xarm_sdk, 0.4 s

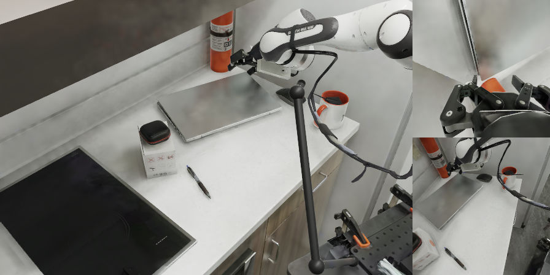R 879 -7 42, 56 33 -76, 11 88 46, 83. Camera -166 723 812, 66 -38 -65, -50 -87 0
arm.set_servo_cartesian([878.7, -7.5, 42.0, 148.5, 27.2, 157.1])
arm.set_gripper_position(850)

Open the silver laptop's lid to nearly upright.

arm.set_servo_cartesian([878.4, -2.6, 40.1, 148.4, 27.0, 157.2])
